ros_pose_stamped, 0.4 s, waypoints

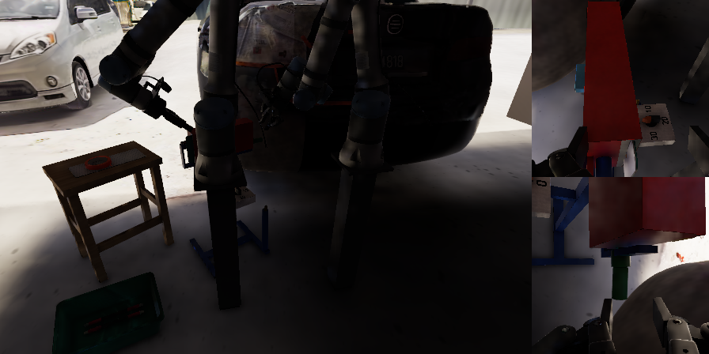R 368 24 637, 34 38 -86, 81 34 47, 36. L 238 340 696, 19 -74 -65, -95 -29 5, 84. Camera -888 276 1096, 85 -18 -49, -20 -98 0
right_pose: {position: {x: 0.3684, y: 0.0238, z: 0.6370}, orientation: {x: 0.512, y: 0.818, z: 0.261, w: 0.042}}
right_gripper: {position: 0.0365}
left_pose: {position: {x: 0.2380, y: 0.3405, z: 0.6963}, orientation: {x: 0.736, y: -0.531, z: 0.324, w: 0.268}}
left_gripper: {position: 0.0840}

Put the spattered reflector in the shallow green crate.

right_pose: {position: {x: 0.3684, y: 0.0239, z: 0.6370}, orientation: {x: 0.512, y: 0.818, z: 0.261, w: 0.043}}
right_gripper: {position: 0.0359}
left_pose: {position: {x: 0.2248, y: 0.3630, z: 0.7057}, orientation: {x: 0.815, y: -0.556, z: 0.139, w: 0.093}}
left_gripper: {position: 0.0836}
